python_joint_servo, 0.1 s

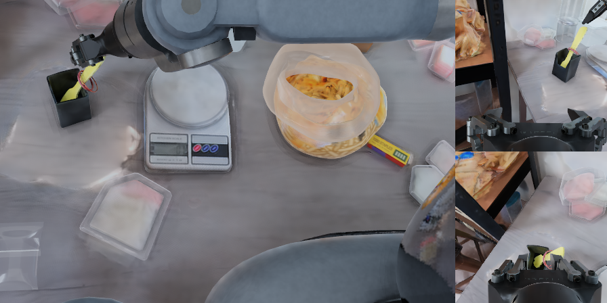R joints -146 -86 112 93 146 -19 56, 463 232 182, 35 39 -85, 51 -84 -18, 35. L joints 97 -70 -88 -114 -10 29 71, 300 446 108, 75 -32 -58, -38 -93 2, 103. Camera 6 195 853, 40 -22 -89, -8 -98 20
right.servo_j([-2.546, -1.494, 1.946, 1.628, 2.556, -0.323, 0.986])
right.gripper.move(0.035)
left.servo_j([1.687, -1.218, -1.534, -1.986, -0.167, 0.504, 1.244])
left.gripper.move(0.103)

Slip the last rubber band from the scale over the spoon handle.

right.servo_j([-2.526, -1.480, 2.005, 1.678, 2.589, -0.328, 1.048])
right.gripper.move(0.050)
